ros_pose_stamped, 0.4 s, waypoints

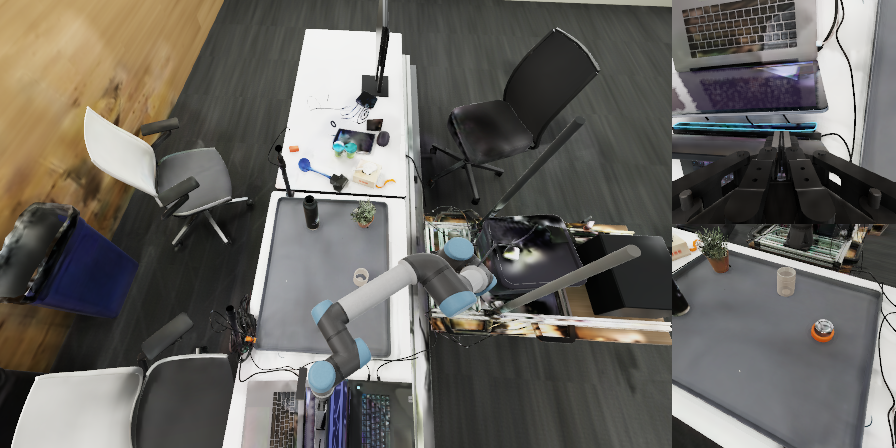R 558 605 269, -1 17 -99, 0 -99 -17, 2. Camera 519 569 1502, 3 -45 -89, -100 -7 0
pose: {position: {x: 0.5577, y: 0.6045, z: 0.2685}, orientation: {x: -0.996, y: 0.001, z: 0.003, w: 0.086}}
gripper: {position: 0.0017}

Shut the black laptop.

pose: {position: {x: 0.5250, y: 0.6043, z: 0.2727}, orientation: {x: -0.996, y: 0.001, z: 0.000, w: 0.087}}
gripper: {position: 0.0003}
